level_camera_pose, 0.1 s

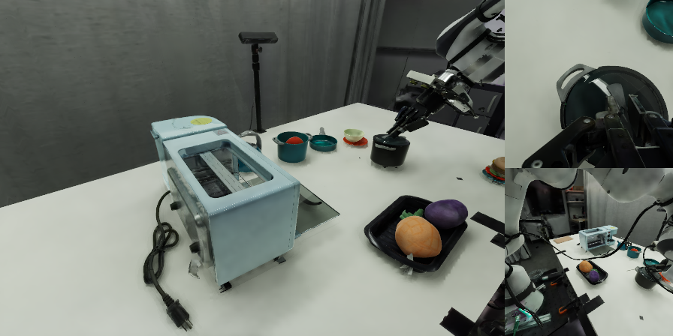R 470 342 781, -64 77 2, 5 2 100, 14. Camera 457, -1 52 86, 100 3 0
R618586445436577502505502600014

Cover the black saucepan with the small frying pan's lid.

R618585446436577502505501600000
